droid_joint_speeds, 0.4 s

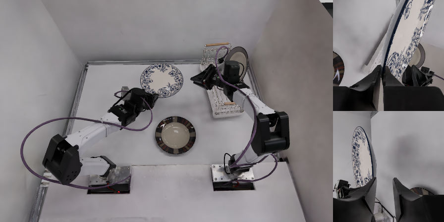R joints 8 89 63 0 -34 53, 415 -127 250, 65 65 -39, -1 -51 -86, 28. L joints -38 73 49 -7 -16 -98, 334 72 235, 81 -28 -51, 48 -17 86, 5. Camera -164 30 976, 48 -1 -87, -2 -100 0

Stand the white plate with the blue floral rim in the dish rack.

[0.03, 0.00, -0.10, 0.18, -0.02, 0.14, 0.68, -0.01, 0.00, 0.00, 0.00, 0.00, 0.00, 1.00]
